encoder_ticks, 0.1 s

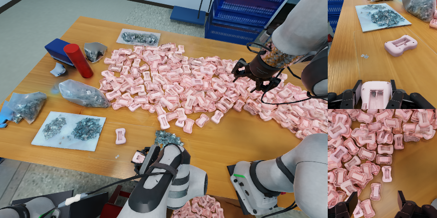R joints 45 -46 -17 -150 -27 105 90, 331 -392 330, 17 -19 -97, -76 -65 0, 71. L joints -116 48 34 -108 8 105 -144, 172 66 16, 44 69 -57, 84 -54 0, 52. Camera 64 4 710, 46 -15 -88, -16 -98 9
2562,1521,1857,340,1739,3247,3071,71,726,2594,2434,821,2134,3245,404,52

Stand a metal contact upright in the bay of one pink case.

2562,1521,1857,340,1739,3247,3071,72,725,2591,2435,817,2139,3248,403,37
